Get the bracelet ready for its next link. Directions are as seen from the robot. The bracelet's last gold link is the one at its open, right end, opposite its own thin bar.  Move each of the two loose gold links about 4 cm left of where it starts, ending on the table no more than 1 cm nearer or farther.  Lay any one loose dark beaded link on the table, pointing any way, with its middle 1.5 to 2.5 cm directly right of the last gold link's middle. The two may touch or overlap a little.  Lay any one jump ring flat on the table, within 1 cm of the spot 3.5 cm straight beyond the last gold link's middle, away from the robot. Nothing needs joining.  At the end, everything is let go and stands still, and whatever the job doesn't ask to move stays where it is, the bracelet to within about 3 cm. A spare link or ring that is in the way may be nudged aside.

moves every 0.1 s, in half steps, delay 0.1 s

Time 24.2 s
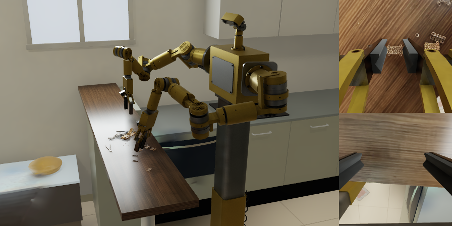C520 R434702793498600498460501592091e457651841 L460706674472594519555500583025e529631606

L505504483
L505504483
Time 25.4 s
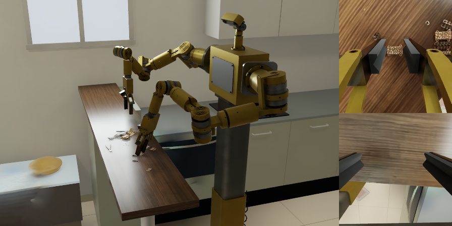C520 R434702793498600498460501592091e457651841 L461708669471594519555500584037e531633601

hold
hold
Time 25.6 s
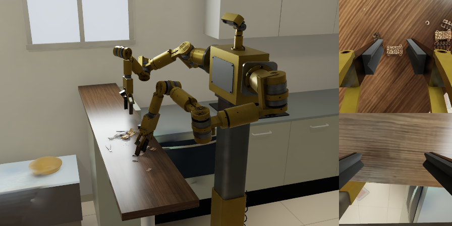C520 R434702793498600498460501592091e457651841 L461708669471594519555500584038e531633601

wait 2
L498488501500500500517
L500476503500500500517
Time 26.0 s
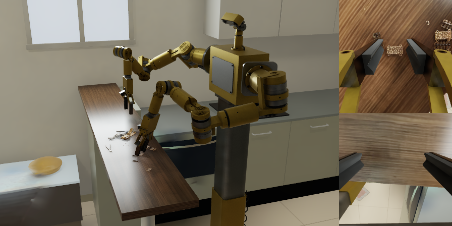C520 R434702793498600498460501592091e457651841 L462708669472594518554500584044e531633601

L498472504500500500511
L498484504
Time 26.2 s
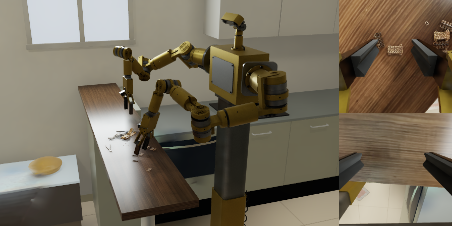C520 R434702793498600498460501592091e457651841 L461705669472594518554500584054e530631602

L498496501
L500500500
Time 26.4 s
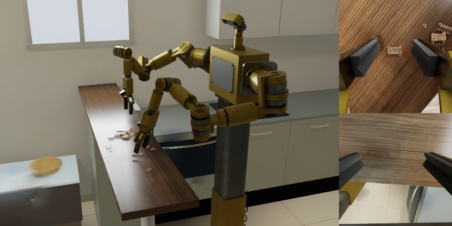C520 R434702793498600498460501592091e457651841 L461705669472594518554500584054e530631602

hold
L507498492e504504489
L525492470503500498500e510510464
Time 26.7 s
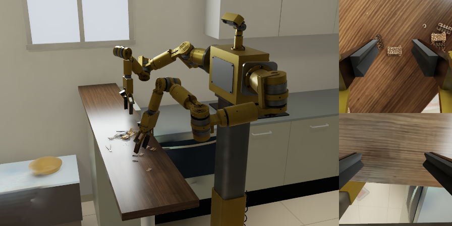C520 R434702793498600498460501592091e457651841 L463704668472594519555500584054e531632600

L546484443503500495500e522516434
L561476413503500495500e534520414
